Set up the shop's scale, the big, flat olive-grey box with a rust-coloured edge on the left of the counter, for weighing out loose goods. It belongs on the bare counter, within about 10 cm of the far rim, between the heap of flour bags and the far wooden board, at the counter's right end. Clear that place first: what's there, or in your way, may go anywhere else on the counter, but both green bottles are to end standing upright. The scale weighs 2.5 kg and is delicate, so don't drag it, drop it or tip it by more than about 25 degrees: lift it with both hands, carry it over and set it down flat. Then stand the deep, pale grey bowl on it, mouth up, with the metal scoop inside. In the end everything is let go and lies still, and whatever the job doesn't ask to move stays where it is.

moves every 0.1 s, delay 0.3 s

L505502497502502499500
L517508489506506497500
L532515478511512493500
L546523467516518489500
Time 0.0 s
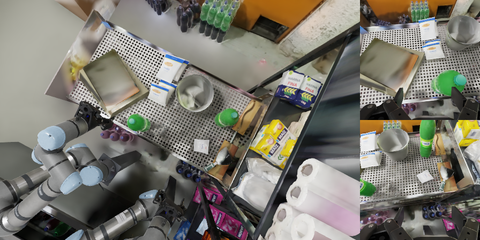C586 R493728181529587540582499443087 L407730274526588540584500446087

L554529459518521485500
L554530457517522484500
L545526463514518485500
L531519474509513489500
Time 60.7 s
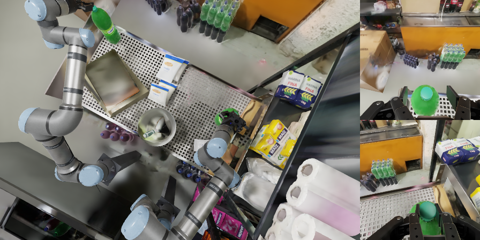C586 R570752276546571554576500435031 L374734421528571565592500461074

R500469501
R500468500
R500466500
R500470500
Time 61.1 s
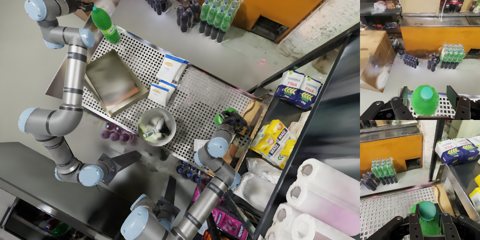C586 R570749276545572553576500435031 L374734421528571565592500461074

R500476500
R500481500
R500485500
R500487500
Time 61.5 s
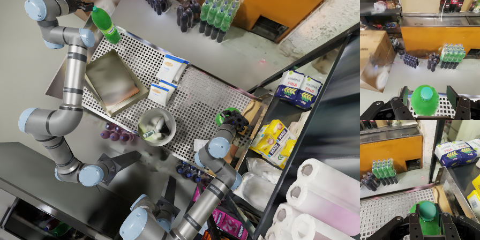C586 R570744276545572553576500435031 L374734421528571565592500461074

R500489500
R500490500
R500493500
R500495500
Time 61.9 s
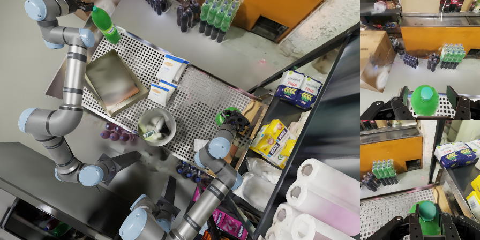C586 R570742276545572553576500435031 L374734421528571565592500461074

R500498501
hold
hold
R500502500
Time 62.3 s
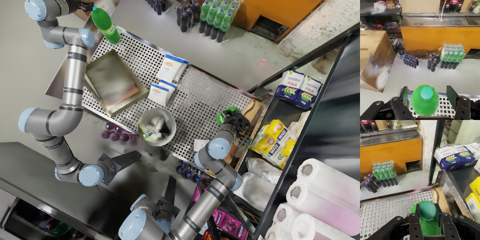C586 R570740276546571554576500435031 L374734421528571565592500461074

R500503500
R500503500
R500503500
R500502500
R500502500
R500502500
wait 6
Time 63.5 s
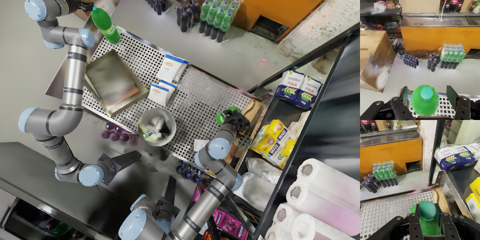C586 R570740276546571554576500435031 L374734421528571565592500461074

R491497496
R467492487
R432484470
R396478450
R409482455
R390485438
R379493422
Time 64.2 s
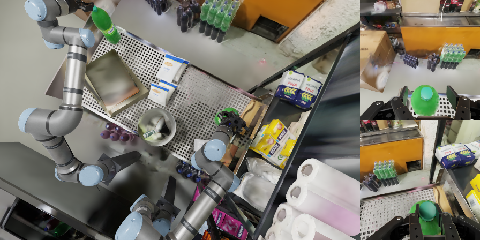C586 R563739273545571554576500435031 L374734421528571565592500461074

R403496434
R397504422
R402512418
R426511434
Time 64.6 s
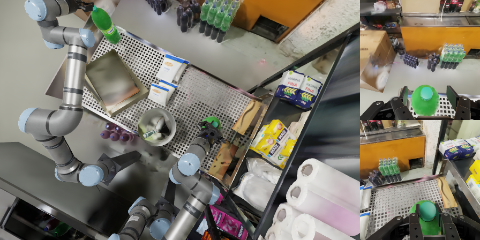C586 R537735259545571554576500436031 L374734421528571565592500461074

R433515436
R450514450
R466511465
R479507478
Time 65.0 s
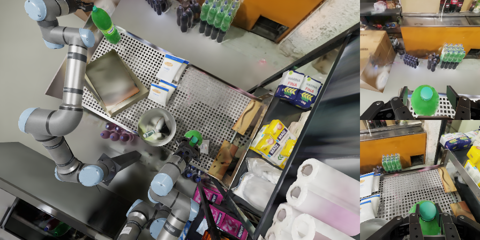C586 R514736241545571554576500436031 L374734421528571565592500461074

R489503488
R495501494
R498500497
hold
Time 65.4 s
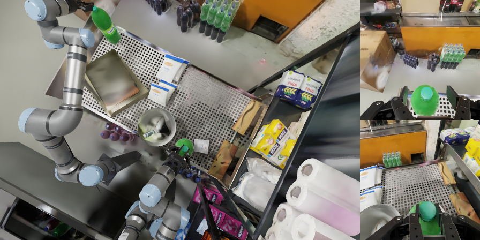C586 R504739231545571554576500436031 L374734421528571565592500461074

hold
hold
hold
hold
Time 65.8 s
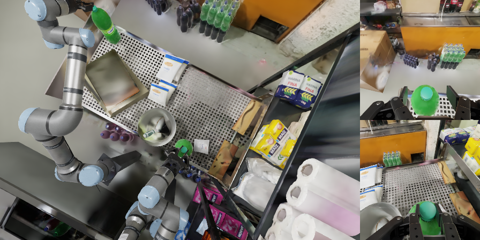C586 R503740230546571554576500436031 L374734421528571565592500461074

R500506500
R500512500
R500518500
R500521501
R501524501
R501525501
R501525501
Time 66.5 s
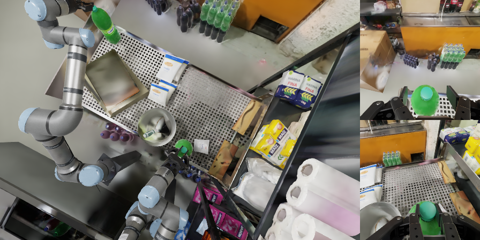C586 R503742230546571554576500435031 L374734421528571565592500461074

R500519501
R500515501
R500512501
R500510500
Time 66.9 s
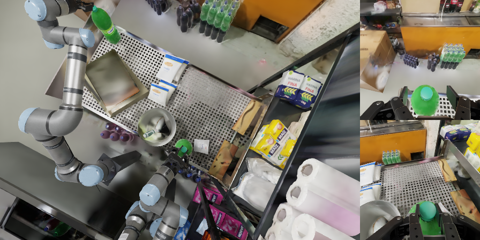C586 R503747230546571554576500435031 L374734421528571565592500461074

R500508500
R500507500500500500520
R500505501500500500520
R501504501500500500520
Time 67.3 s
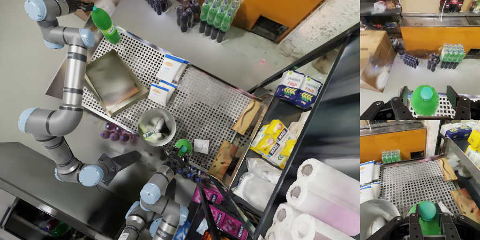C586 R503750230546571554576500435031 L374734421528571565592500461074

R501502501500500500520
R500503500500500500516
R500504500
R499498499499499501511
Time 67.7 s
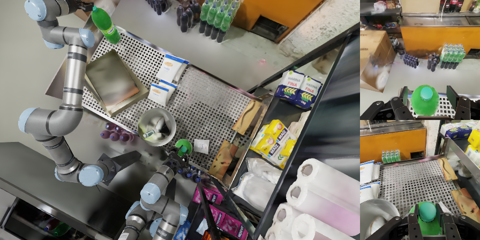C586 R503751230546570554576500435042 L374734421528571565592500461074

R498493498499499501511
R497487497499499501512
R497480497500500500512
R497478497
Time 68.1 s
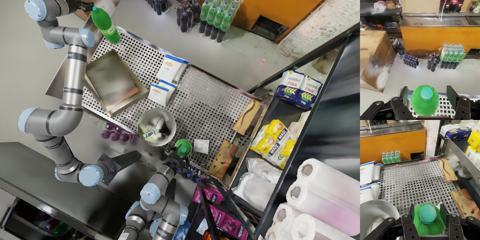C586 R503751230546570554576500435051 L374734421528571565592500461074

R497476497
R497480497
R497480497500500500511
R497479497500500500511
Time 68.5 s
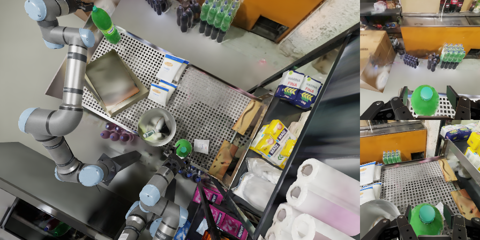C586 R503747229546570554577500436063 L374734421528571565592500461074

R497478496500500501511
R497477496500500501511
R497476496
R497476496
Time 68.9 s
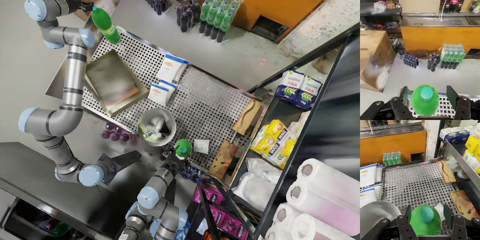C586 R502743229546570554576500436063 L374734421528571565592500461074

R497480497
R498486498
R498491499
R499495499
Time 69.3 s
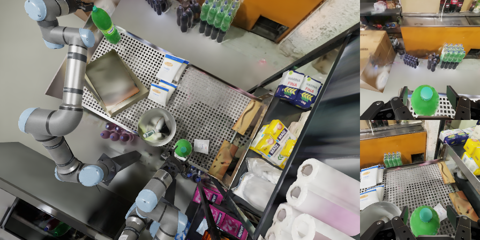C586 R501736228545571554576500436074 L374734421528571565592500461074

R499497500
hold
hold
hold
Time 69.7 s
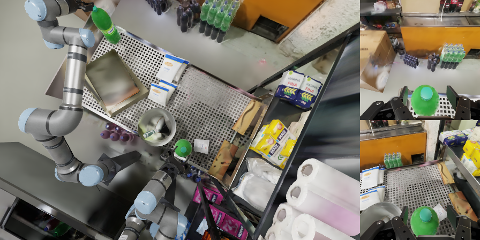C586 R501734227545571554576501436074 L374734421528571565592500461074

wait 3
L500501499
L499503499500501501500
L498507498500503503500
L496510497499506506500
L495514495499509509500
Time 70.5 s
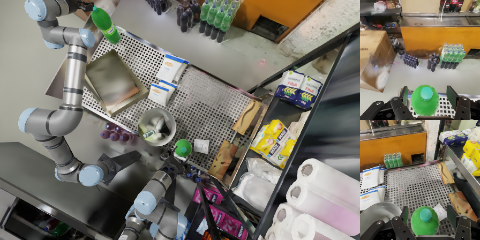C586 R501733227545571554576501436074 L374734421528571565592500461074

L492519493498512512500
L491524492497514514500
L489530490497517516500
L488534488496519518500
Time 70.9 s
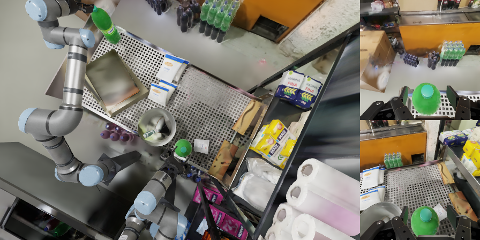C586 R501733227545571554576501436074 L373736420527572563590504457074

L487539487495522520500
L485542484495525521500
L484544482494527522500
L483546480493530522500
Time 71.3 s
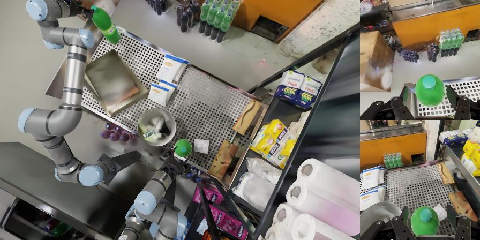C586 R501733227545571554576501436074 L371742418526577558582514445074

L483547478493532522500
L482548475492534521500
L482548473492536521500
L481548471491538520500
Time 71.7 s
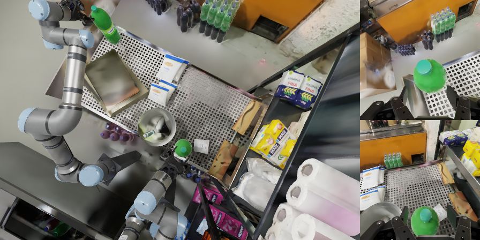C586 R501733227545571554576501436074 L368750415523583550567524430074

L481547469491539519500
L481546467490540517500
L481545466490541516500
L481544465490542514500
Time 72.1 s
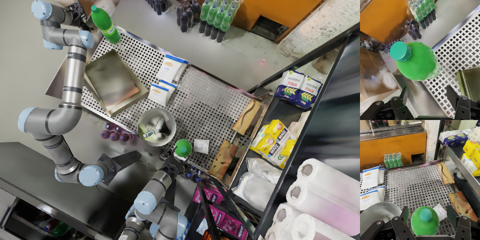C586 R501733227545571554576501436074 L363763408520591537535528411074

L481542464490542512500
L481540463489542511500
L482538462489541509500
L483536462489540507500
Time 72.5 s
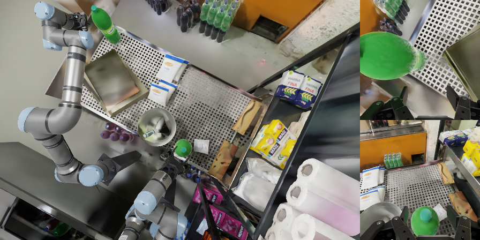C586 R501733227545571554576501436074 L359773400517596523499523403074

L483533463489539505500
L484530464490538504500
L485528465490536503500
L486525467490534501500
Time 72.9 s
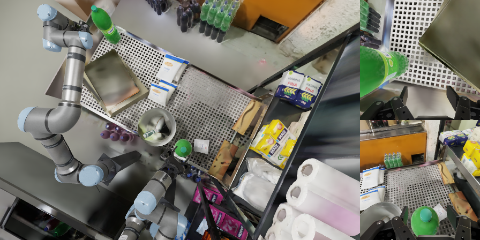C586 R501733227545571554576501436074 L355782391515599509464513408074

L487522469491531500500
L488520471491528499500
L490517474492525499500
L491515477493522499500
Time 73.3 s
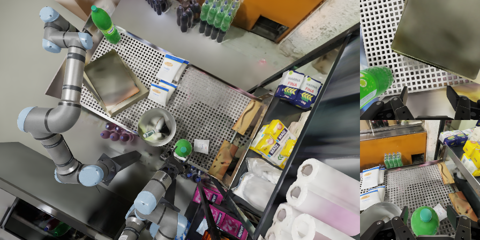C586 R501733227545571554576501436074 L352788383513599496438505422074

L492512481494519499500
L494510485496515499500
L495508489497510499500
L496506493498506499500
